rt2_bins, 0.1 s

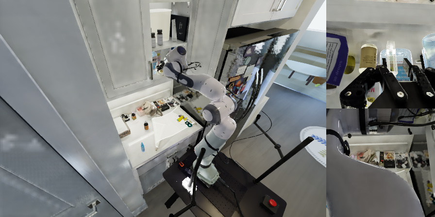R 668 -92 604, 75 -7 -66, 10 100 0, 38. Camera -170 600 1099, 56 -49 -66, -66 -75 0

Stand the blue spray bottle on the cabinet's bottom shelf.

0 118 129 128 128 129 129 146
